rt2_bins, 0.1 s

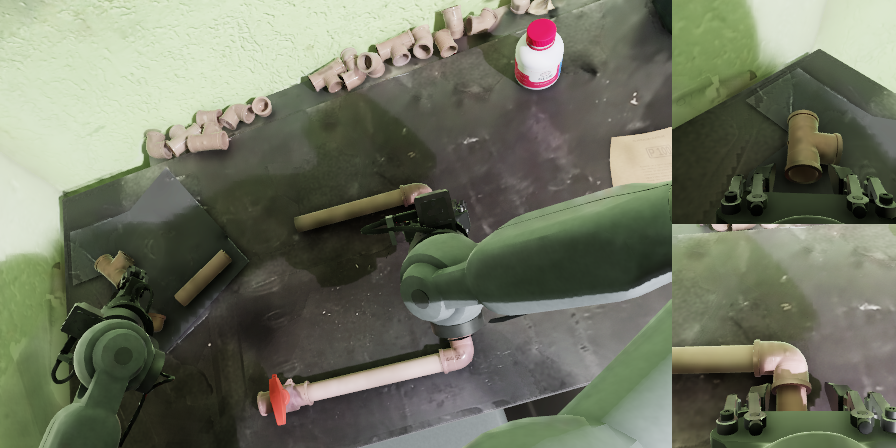R 439 -268 15, 62 -4 -78, -8 -100 -1, 53. L 491 275 19, 68 37 -64, 61 -76 21, 52. Camera 76 -244 847, 42 14 -90, -24 -94 -26

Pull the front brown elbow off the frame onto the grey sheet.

0 128 128 128 128 128 128 102 126 126 135 128 129 126 103
